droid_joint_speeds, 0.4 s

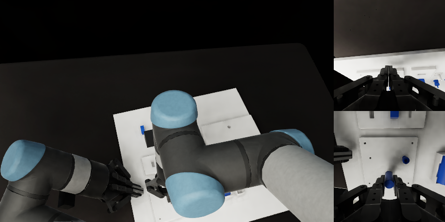R joints -169 -79 122 -124 -90 -3, 395 -34 61, -16 -3 -99, 24 -97 -1, 15. L joints -203 -65 139 -185 -127 -124, 417 61 33, 5 -67 -74, 100 7 0, 1. Camera 153 -10 755, 57 -1 -82, -2 -100 0

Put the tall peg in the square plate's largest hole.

[0.01, -0.04, 0.08, -0.13, -0.01, 0.01, 1.00, 0.00, 0.00, 0.00, 0.00, 0.00, 0.00, 1.00]
